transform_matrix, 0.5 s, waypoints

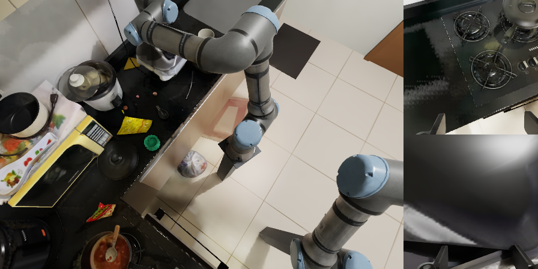R 53 -935 182, -9 5 -100, 6 100 4, 73. L 374 354 403, 46 -4 -89, -1 -100 5, 88. Camera 335 -164 1072, -19 -27 -94, -82 57 0
right matrix: -0.994 0.064 -0.086 0.053 0.060 0.997 0.048 -0.935 0.089 0.043 -0.995 0.182; gripper: 0.073
left matrix: 0.887 -0.008 0.461 0.374 0.014 -0.999 -0.045 0.354 0.461 0.046 -0.886 0.403; gripper: 0.088

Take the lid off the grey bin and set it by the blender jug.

right matrix: -0.999 -0.029 0.023 -0.045 -0.037 0.818 -0.574 -0.840 -0.002 -0.575 -0.818 0.223; gripper: 0.032
